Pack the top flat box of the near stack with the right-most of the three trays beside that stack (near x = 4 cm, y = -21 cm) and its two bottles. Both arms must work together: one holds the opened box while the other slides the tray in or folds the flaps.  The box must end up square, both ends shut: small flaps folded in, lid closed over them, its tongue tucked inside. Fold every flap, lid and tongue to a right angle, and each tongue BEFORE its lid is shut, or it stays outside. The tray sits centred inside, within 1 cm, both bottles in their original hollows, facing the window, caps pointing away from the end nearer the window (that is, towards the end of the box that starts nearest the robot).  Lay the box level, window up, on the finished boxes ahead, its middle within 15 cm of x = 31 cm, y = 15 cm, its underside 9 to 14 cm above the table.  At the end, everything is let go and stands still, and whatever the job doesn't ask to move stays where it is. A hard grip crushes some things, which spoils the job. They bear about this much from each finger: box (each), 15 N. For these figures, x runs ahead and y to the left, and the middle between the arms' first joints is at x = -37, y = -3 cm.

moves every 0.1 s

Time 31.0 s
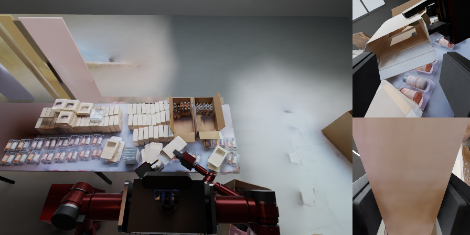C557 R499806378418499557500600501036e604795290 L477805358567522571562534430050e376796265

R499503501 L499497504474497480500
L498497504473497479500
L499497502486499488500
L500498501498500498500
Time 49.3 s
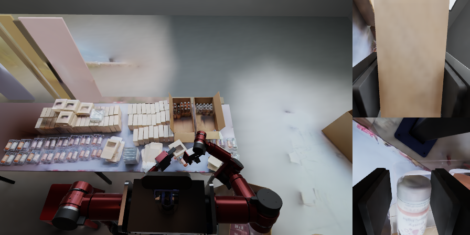C557 R528803361489598481417481448031e585763341 L500808384569502572492401510035e416796274

R493502510e486498499
R492501512e484498498
R490501510
R491502512
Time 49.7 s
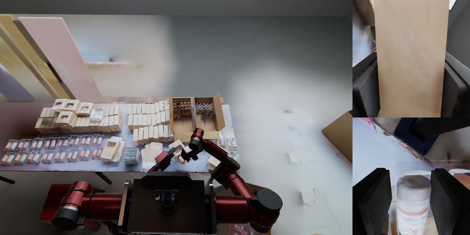C557 R525804366489598481417481448031e581762341 L500808384569502572492401510035e416796274

R491502512
R492501512
R495501508500500500514e487498498
R498501505500500500506e489502496
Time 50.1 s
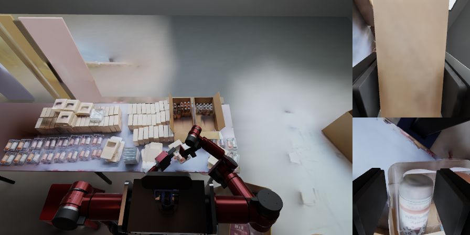C557 R523805371489598481417481448039e577759341 L500808384569502572492401510035e416796274

R497501500
hold
hold
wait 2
R501491501501500500500
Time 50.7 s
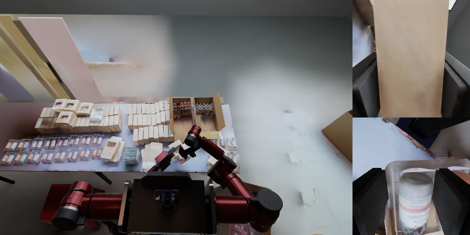C557 R522805371489598481417481448038e576759341 L500808384569502572492401510035e416796274

R502482502502500500500
R503484497512501506512
R503490490522502511512
R505497483528503514500e527556460
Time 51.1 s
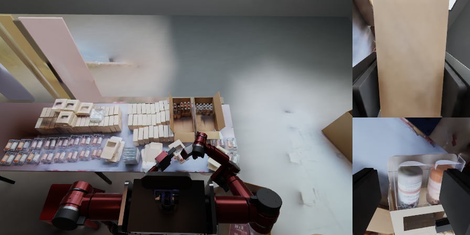C557 R523798369479598506418485445049e584769335 L500808384569502572492401510035e416796274

R505498481531503515500e529557448
R502502480530503516500
R502506483530502515500
R501511486529502514500
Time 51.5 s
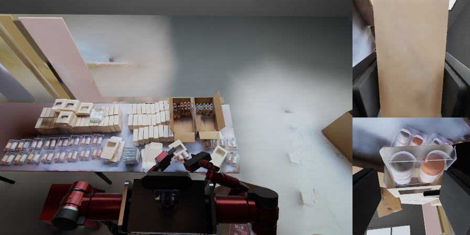C557 R522797364458575552418493444049e599788311 L500808384569502572492401510035e416796274

R500515488529503513500e546526415
R499518489529503512500e541515408
R497521488528503513500
R500517491515501506500
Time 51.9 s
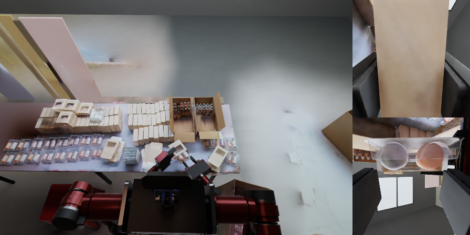C557 R521800362450537578416500446049e614794280 L500808384569502572492401510035e416796274

R502513492e504499484
R501502499
hold
hold
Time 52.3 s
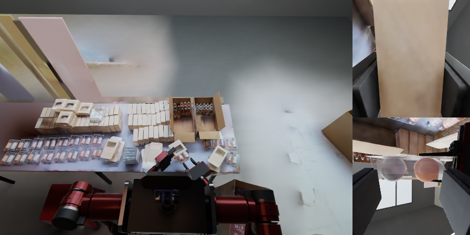C557 R521802361450537578416501446049e616793277 L500808384569502572492401510035e416796274

hold
R495506506499500499500
R491511513497500499500
R489502517
R488493519
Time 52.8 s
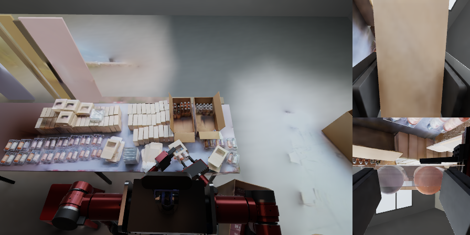C557 R518804366450540577416500446049e612794282 L500808384569502572493401510035e416796274

R488495517
R490499515e486502507
R492504513e488502503
R493507511
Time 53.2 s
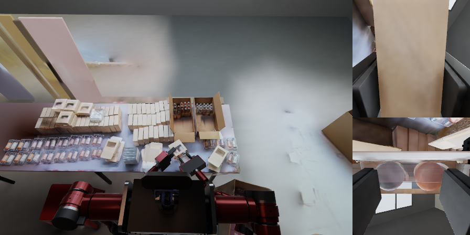C557 R514805371450539577416500446049e607795286 L500808384569502572493401510035e416796274

R493506510
R493503510
R508497494
R522493478
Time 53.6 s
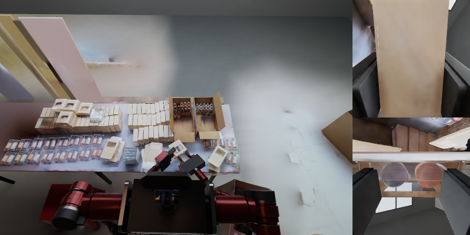C557 R513805373450539577416500446049e606795287 L500808384569502572493401510035e416796274

R526498489
R525501507e517497493
R510501516e503499502
R496503516
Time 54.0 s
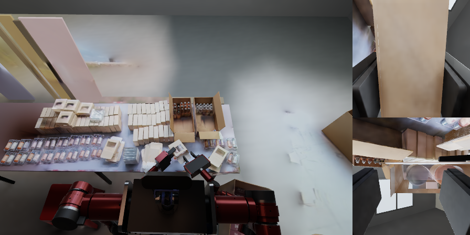C557 R521805374450540577416500446049e612794283 L500808384569502572493401510035e416796274

R485500503
R480499491
R486499482
R495498478
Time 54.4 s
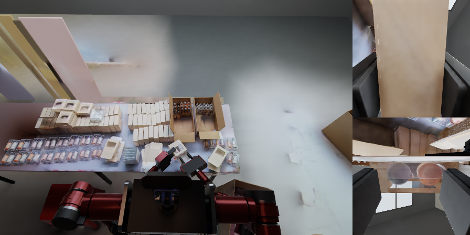C557 R515804370450539578416501446049e606795282 L500808384569502572493401510035e416796274

R490500479e488502478
R481501482e480502481
R482501497
R486502511
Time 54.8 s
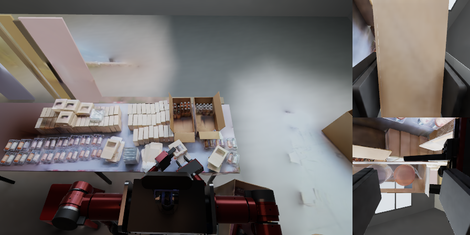C557 R509805366450540577416500446049e601796278 L500808384569502572493401510035e416796274

R502500516
R516499515
R513501514
R504502515e499500505
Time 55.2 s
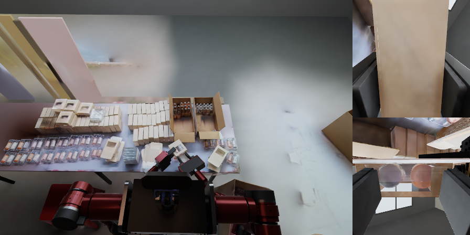C557 R513805372450539577416500446049e604795280 L500808384569502572493401510035e416796274

R511498494e505500485
R520494472
R521503468
R519509472
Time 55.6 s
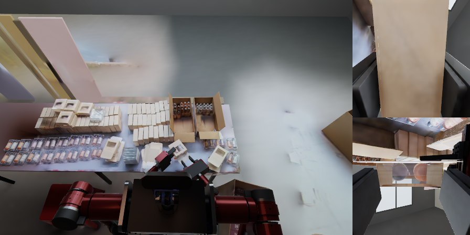C557 R518804365450539578416500446049e608795272 L500808384569502572493401510035e416796274

R513525482
R506539491e500495472
R499527504e490500488
R493511512
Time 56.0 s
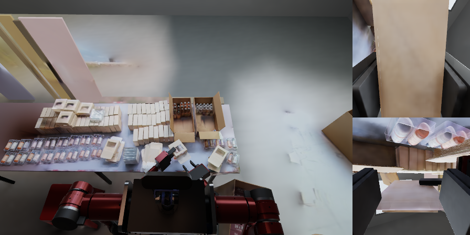C557 R521815361450540577416500446049e609793263 L500808384569502572492401510035e416796274

R493492511
R496482505
R496484505
R495490506
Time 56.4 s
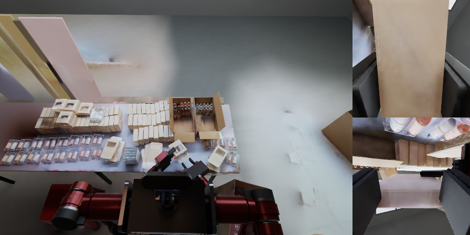C557 R519811364450540577416500446049e607794268 L500808384569502572492401510035e416796274

R494496507
R494499508
R497500505
hold
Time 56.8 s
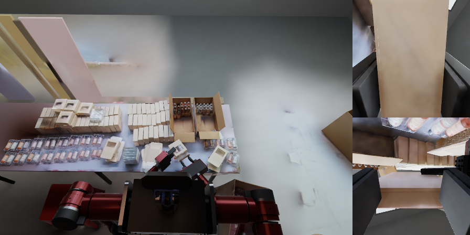C557 R517810367450539577416500446049e605795271 L500808384569502572492401510035e416796274

hold
hold
R503501498501499499500
R505501495502498499500
